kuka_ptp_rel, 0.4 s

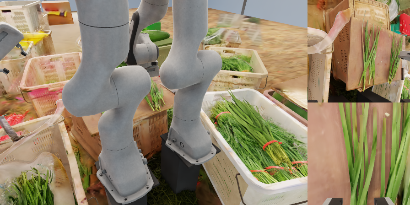R joints 5 12 -7 -149 4 161 50, 433 -171 82, 0 0 -100, -19 -98 0, 30. L joints 3 -8 40 -125 -22 96 88, 366 393 344, 5 -57 -82, 8 -82 57, 78. Camera -476 284 603, 72 -42 -55, -50 -86 0

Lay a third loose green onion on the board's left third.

R: PTP_REL {A1 -1.40, A2 6.93, A3 1.92, A4 1.05, A5 2.69, A6 6.18, A7 -1.60}
R: GRIP(19.8)
